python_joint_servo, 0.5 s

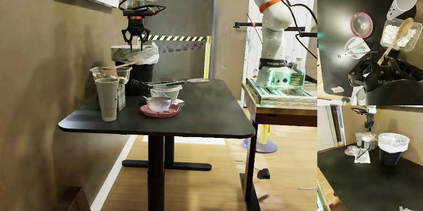R joints 3 31 11 -87 -3 116 88, 674 160 284, -3 5 -100, 96 27 -2, 46. Camera 328 1552 388, 16 -95 -27, -99 -17 0
arm.servo_j([0.057, 0.538, 0.195, -1.519, -0.050, 2.023, 1.543])
arm.gripper.move(0.046)

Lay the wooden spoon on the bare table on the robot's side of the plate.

arm.servo_j([0.112, 0.665, 0.136, -1.358, -0.058, 2.064, 1.787])
arm.gripper.move(0.039)
